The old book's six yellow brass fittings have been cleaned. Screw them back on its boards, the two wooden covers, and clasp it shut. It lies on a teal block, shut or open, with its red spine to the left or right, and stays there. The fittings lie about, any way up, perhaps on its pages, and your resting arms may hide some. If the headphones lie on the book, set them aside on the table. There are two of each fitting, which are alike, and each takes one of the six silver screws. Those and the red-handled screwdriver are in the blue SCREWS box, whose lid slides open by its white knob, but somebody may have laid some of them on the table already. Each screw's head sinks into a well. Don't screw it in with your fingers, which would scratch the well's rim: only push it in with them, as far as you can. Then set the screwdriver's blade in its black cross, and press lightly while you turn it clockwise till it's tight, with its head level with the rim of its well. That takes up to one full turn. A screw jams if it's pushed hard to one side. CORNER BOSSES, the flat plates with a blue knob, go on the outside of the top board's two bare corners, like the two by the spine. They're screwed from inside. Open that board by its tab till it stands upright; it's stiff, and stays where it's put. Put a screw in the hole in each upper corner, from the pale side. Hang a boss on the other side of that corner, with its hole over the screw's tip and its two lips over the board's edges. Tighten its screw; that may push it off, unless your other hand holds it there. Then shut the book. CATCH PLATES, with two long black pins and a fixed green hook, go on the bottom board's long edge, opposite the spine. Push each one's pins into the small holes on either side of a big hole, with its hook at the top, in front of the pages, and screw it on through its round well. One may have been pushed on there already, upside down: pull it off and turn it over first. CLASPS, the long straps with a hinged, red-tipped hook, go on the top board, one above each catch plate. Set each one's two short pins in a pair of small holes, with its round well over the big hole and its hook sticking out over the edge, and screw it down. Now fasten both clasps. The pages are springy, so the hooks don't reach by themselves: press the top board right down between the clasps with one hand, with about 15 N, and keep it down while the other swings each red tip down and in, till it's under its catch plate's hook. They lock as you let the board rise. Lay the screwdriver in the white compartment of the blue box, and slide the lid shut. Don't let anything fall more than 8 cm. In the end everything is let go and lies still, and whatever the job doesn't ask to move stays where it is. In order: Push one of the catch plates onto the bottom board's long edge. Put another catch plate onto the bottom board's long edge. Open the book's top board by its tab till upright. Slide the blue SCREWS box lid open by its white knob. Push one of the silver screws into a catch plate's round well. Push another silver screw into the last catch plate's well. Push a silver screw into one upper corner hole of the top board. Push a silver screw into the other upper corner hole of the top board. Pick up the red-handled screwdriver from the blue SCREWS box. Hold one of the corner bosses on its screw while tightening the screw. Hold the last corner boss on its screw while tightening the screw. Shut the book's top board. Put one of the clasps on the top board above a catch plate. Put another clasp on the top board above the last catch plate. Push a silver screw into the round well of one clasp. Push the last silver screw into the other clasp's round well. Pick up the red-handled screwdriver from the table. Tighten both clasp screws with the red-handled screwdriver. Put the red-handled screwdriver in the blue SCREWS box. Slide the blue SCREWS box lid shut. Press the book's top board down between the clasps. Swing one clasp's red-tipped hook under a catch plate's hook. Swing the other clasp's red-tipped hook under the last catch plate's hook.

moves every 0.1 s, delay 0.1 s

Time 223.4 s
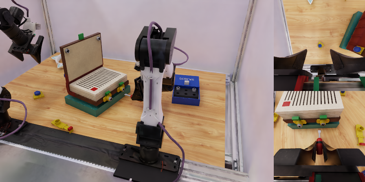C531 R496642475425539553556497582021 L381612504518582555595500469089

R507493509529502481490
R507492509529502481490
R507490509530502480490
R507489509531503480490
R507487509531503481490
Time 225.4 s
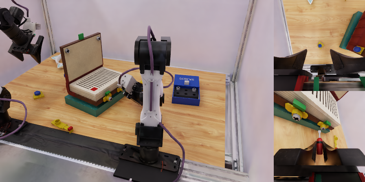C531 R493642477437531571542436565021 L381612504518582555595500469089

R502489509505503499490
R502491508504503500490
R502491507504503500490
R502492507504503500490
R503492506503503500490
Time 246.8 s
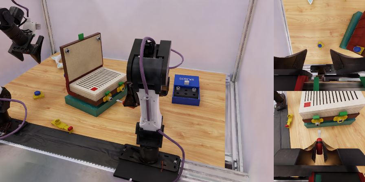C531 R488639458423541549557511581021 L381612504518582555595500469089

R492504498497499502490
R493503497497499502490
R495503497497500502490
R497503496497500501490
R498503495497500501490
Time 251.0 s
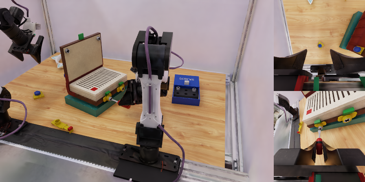C531 R483639459414533539550541576021 L381612504518582555595500469089

R501502504
R501501504
R501500503
R500500503
R500500502
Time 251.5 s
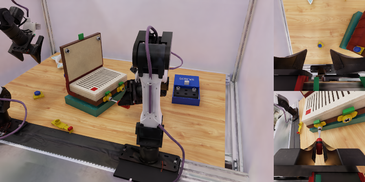C531 R483640459414534539551542575021 L381612504518582555595500469089

R500499502
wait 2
R499499501
R499499501
R499499501
hold
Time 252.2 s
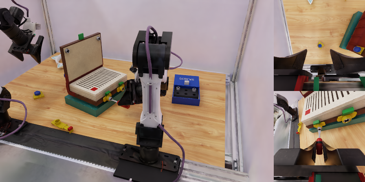C531 R483640460414534539551542575021 L381612504518582555595500469089

R500499501
R499499501
hold
hold
hold
hold
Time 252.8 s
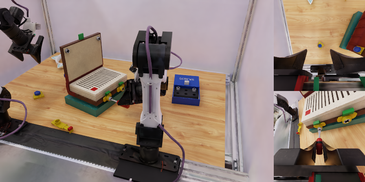C531 R482640460414534539551542575021 L381612504518582555595500469089

hold
hold
R500500501
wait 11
R500500501
hold
hold
hold
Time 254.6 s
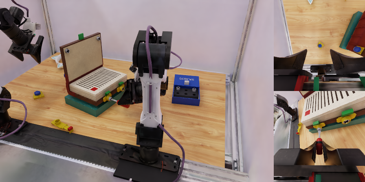C531 R482640460414534539551541575021 L381612504518582555595500469089

hold
hold
hold
hold
hold
hold
R500500499
R499500499
R499500499
R500500499
R500501499
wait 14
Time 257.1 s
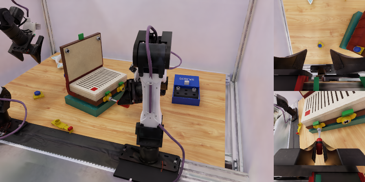C531 R482640460414534539551541575021 L381612504518582555595500469089

hold
hold
hold
hold
R499500501
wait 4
R499500500
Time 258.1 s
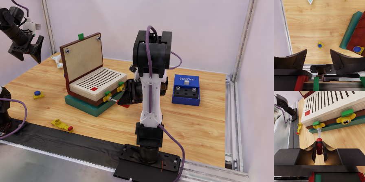C531 R482640461415534540551541576021 L381612504518582555595500469089

R498500501
R497500502
R496500502
R496500503
R496501503
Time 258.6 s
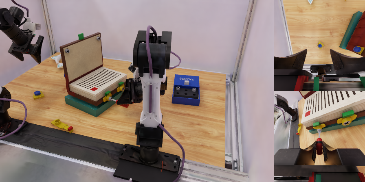C531 R481640461414534539551541576021 L381612504518582555595500469089

R497501503
R497501503
R497501503
R498501503
R499501502
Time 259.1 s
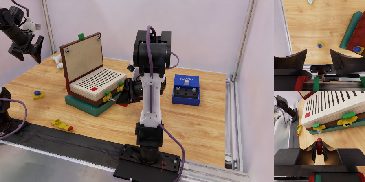C531 R480640462414534539551542575021 L381612504518582555595500469089

R499500502
R499500502
R499500502
R499500502
R499500502
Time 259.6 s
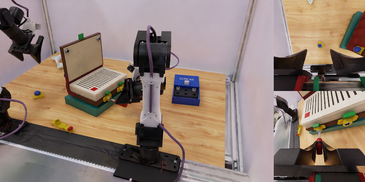C531 R480640462415534539551543575021 L381612504518582555595500469089

R499500502
R501496505496499504490
R502492508490499508490
R503492508484498512490
R503491507481498514490
R504492506481499514490
R504491506482499514490
R504491506482499515490
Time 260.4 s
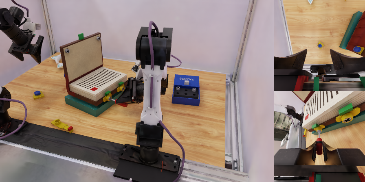C531 R480640462409529530541567562021 L381612504518582555595500469089

R504491505481499516490
R503493503483499514490
R502495501485499512490
R501497499487500510490
R501498499491500507490
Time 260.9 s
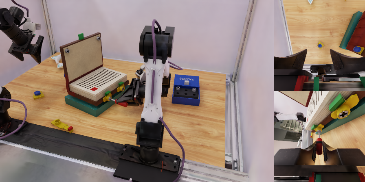C531 R480641462405520523529585545021 L381612504518582555595500469089

R501497499494500505490
R501497500496500503490
R501497500497500502490
R501497500497500502490
R500500500500500500490
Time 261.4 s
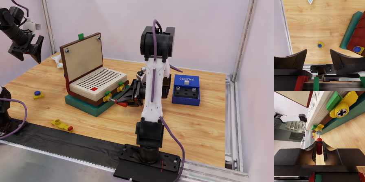C531 R480641462404519523527587542021 L381612504518582555595500469089

hold
hold
hold
hold
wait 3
R500502497504500497490
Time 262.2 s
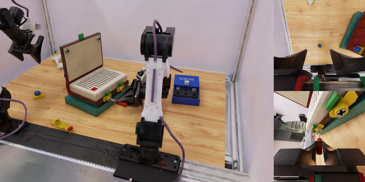C531 R480641462404518523527587542021 L381612504518582555595500469089

R499503495507500493490
R504503493506500493490
R509502493504501494490
R511502493501501496490
R511502492
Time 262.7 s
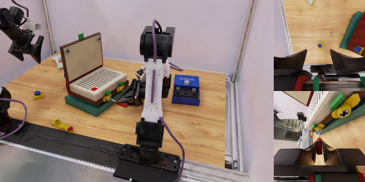C531 R481641461405520524530582549021 L381612504518582555595500469089

R511501492
R509500494
R508498494499500499490
R507496493501501499490
R506496495
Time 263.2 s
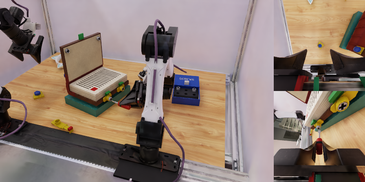C531 R484642459406522524532581549021 L381612504518582555595500469089

R504496497
R503496498
R502495498
R502495498
R502495498
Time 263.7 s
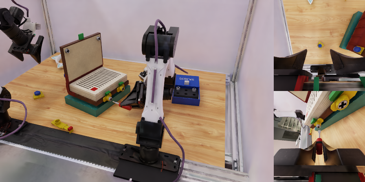C531 R485642458406523525532581549021 L381612504518582555595500469089

R502495499
R501496500
R501497501
R500498501
hold
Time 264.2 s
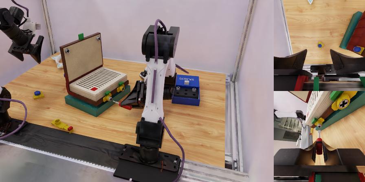C531 R485641458406523525532581548021 L381612504518582555595500469089

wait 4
R497500503500499500490
R494500505
R492499507501498501490
R493499506
R492500504
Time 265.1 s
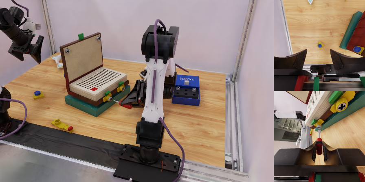C531 R485641459406523525533580549021 L381612504518582555595500469089

R492500504499499500490
R493500502
R493500500
R494501498
R495503496
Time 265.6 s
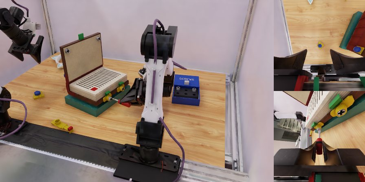C531 R484640462406523526533580550021 L381612504518582555595500469089

R495503495
R495503495
R495503496
R497502497
R498501499
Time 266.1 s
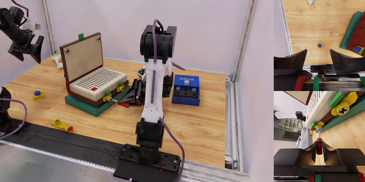C531 R482641460406523524532581549021 L381612504518582555595500469089

hold
hold
hold
hold
hold
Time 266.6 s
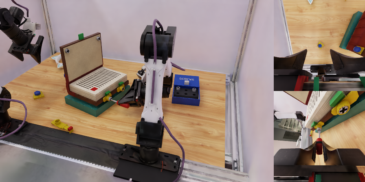C531 R482641461406523524532581549021 L381612504518582555595500469089

R499500500
hold
hold
R500500501
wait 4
R499500501
hold
hold
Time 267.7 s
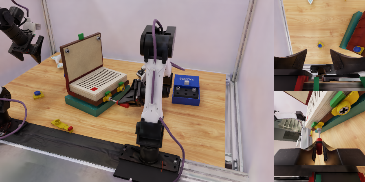C531 R482641461406523524532581549021 L381612504518582555595500469089

hold
hold
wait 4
R499500500
hold
hold
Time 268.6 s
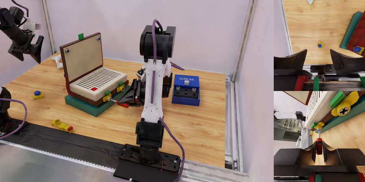C531 R482641461406523524532581549021 L381612504518582555595500469089

hold
hold
hold
R500500501
hold
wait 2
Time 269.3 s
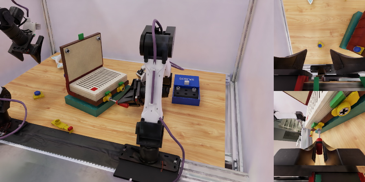C531 R482641461406523524532581549021 L381612504518582555595500469089

hold
hold
R499500501
hold
hold
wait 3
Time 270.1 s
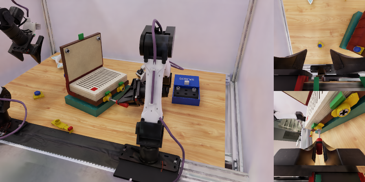C531 R481641461406523524532581549021 L381612504518582555595500469089

R500500500
hold
R500500501
hold
R499500501
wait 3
R500500501
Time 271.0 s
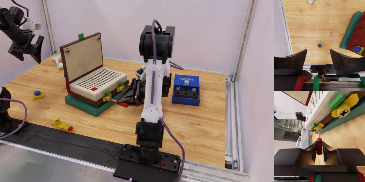C531 R481641462406523524532581549021 L381612504518582555595500469089

R499500501
R498500502
R497500502
R497500503
R498500503
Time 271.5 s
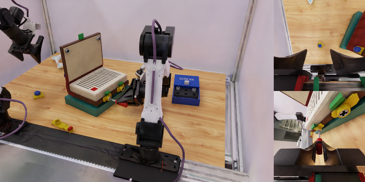C531 R481641462406523524532582548021 L381612504518582555595500469089

R499500502
hold
hold
R502499503497501503490
R503497506494501505490
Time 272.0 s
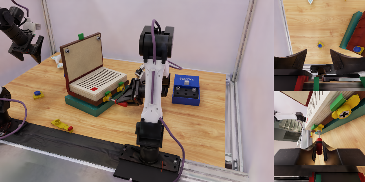C531 R480640462406523524532582548021 L381612504518582555595500469089

R504496507492502507490
R502498505490501508490
R500500502489500509490
R499501502490499507490
R500500502493499506490
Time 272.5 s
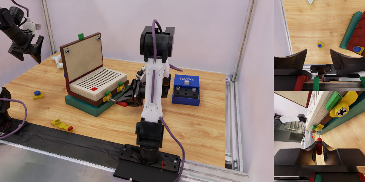C531 R480641462405519523527588539021 L381612504518582555595500469089

R501500502495500504490
R501500502498500503490
R501500503
R500500500500500500490
hold
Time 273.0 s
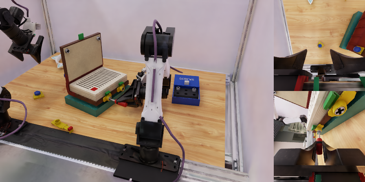C531 R480641462404518522526590536021 L381612504518582555595500469089

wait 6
R499502497504500496490
R498504495507500493490
R508503492507500494490
R519502490504501496490
R521503490503501497490
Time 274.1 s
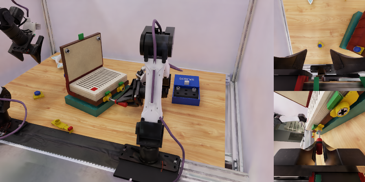C531 R481640462405521523530585544021 L381612504518582555595500469089

R520504488502501497490
R508504486507499493490
R499503486512498490490
R498501491517499487490
R499499495521500486490
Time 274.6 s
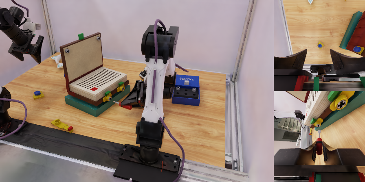C531 R485641458407526525536579549021 L381612504518582555595500469089

R501499503522500485490
R502502504521500485490
R502504504520501485490
R502504503521501485490
R502503504522501485490
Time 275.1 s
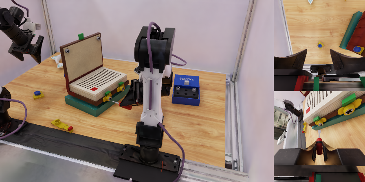C531 R485640456412534533547556568021 L381612504518582555595500469089

R502502505523501485490
R503502506523501485490
R503502506523501485490
R503502507523502484490
R503502507524501484490
